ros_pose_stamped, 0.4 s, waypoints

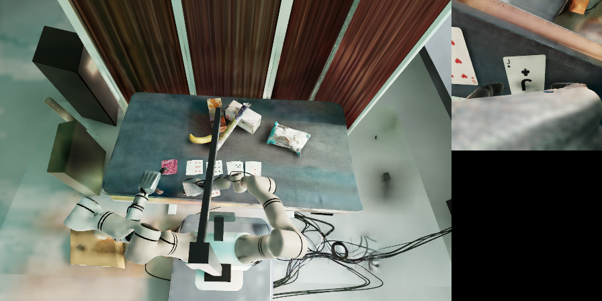R 343 165 21, 21 6 -98, -32 95 -2, 69, tips -24 82 139, -31 140 144, -31 81 87, -46 85 74, -65 86 72. L 324 295 161, 30 -44 -85, 90 -18 41, 100, tips 8 67 148, 18 157 145, 23 83 92, 38 90 76, 56 92 67. Camera -116 -47 1329, 47 3 -88, 3 -100 -2
right_pose: {position: {x: 0.3435, y: 0.1651, z: 0.0207}, orientation: {x: -0.161, y: 0.981, z: 0.010, w: 0.111}}
right_gripper: {position: 0.0692}
right_thumb: {thumb_x: -0.0237, thumb_y: 0.0824, thumb_z: 0.1386}
right_index: {index_x: -0.0310, index_y: 0.1397, index_z: 0.1445}
right_middle: {middle_x: -0.0306, middle_y: 0.0810, middle_z: 0.0873}
right_ring: {ring_x: -0.0459, ring_y: 0.0849, ring_z: 0.0740}
right_little: {little_x: -0.0653, little_y: 0.0855, little_z: 0.0719}
left_pose: {position: {x: 0.3238, y: 0.2946, z: 0.1606}, orientation: {x: 0.768, y: 0.578, z: -0.014, w: 0.275}}
left_gripper: {position: 0.1000}
left_thumb: {thumb_x: 0.0082, thumb_y: 0.0672, thumb_z: 0.1480}
left_index: {index_x: 0.0176, index_y: 0.1569, index_z: 0.1448}
left_middle: {middle_x: 0.0234, middle_y: 0.0826, middle_z: 0.0921}
left_ring: {ring_x: 0.0384, ring_y: 0.0899, ring_z: 0.0763}
left_little: {little_x: 0.0564, little_y: 0.0917, little_z: 0.0673}

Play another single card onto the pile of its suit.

right_pose: {position: {x: 0.3436, y: 0.1640, z: 0.0077}, orientation: {x: -0.160, y: 0.980, z: 0.013, w: 0.113}}
right_gripper: {position: 0.0596}
right_thumb: {thumb_x: -0.0236, thumb_y: 0.0829, thumb_z: 0.1382}
right_index: {index_x: -0.0313, index_y: 0.1359, index_z: 0.1444}
